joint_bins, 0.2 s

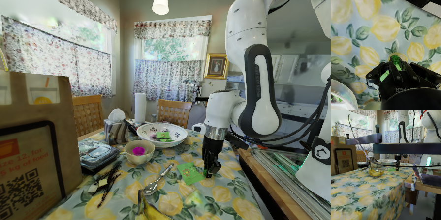R joints -16 30 -8 -160 -21 191 -12, 307 -105 20, 0 0 -100, -19 98 0, 25. Camera 439 352 370, 15 -97 -21, -98 -17 8

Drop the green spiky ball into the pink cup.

128 126 128 127 128 127 128 1
